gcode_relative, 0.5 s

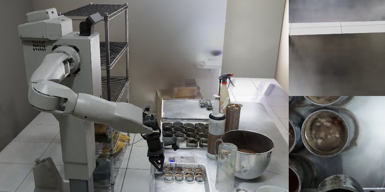R 557 -493 76, 24 2 -97, 6 -100 -1, 40. L 447 237 -69, 93 -2 -38, -1 -100 1, 89. Camera 684 -1768 873, -14 93 -34, 99 15 0

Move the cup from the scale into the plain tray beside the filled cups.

T1 G91 G1 X-0.1 Y-2.7 Z-7.3 A0.0 B0.0 C0.1 S0.0
T2 G91 G1 X-0.3 Y0.6 Z0.0 A0.0 B0.0 C0.1 S89.0
